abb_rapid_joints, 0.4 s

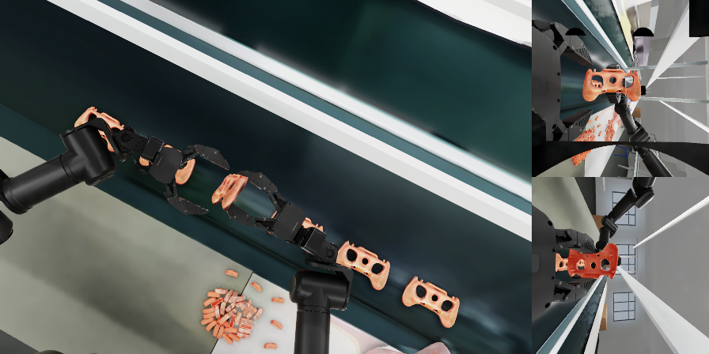R joints -39 -28 53 -64 -59 -20 70, 484 35 196, -6 98 17, 100 6 -2, 62. L joints -25 44 -33 -94 35 6 -55, 464 49 144, 17 -95 -25, -98 -17 -2, 105. Camera 445 -85 1050, 12 8 -99, 58 -81 0
T_ROB_R: MoveAbsJ [-39.1,-27.8,53.4,-63.8,-58.7,-19.6,70.4], vmax, fine, tool0;
T_ROB_R: g_MoveTo 61.5;
T_ROB_L: MoveAbsJ [-25.1,43.6,-33.1,-93.5,35.0,6.3,-54.8], vmax, fine, tool0;
T_ROB_L: g_MoveTo 105.5;

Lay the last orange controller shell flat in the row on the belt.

T_ROB_R: g_MoveTo 35.5;
T_ROB_L: MoveAbsJ [-25.3,42.1,-33.8,-93.0,34.3,6.3,-53.9], vmax, fine, tool0;
T_ROB_L: g_MoveTo 105.2;
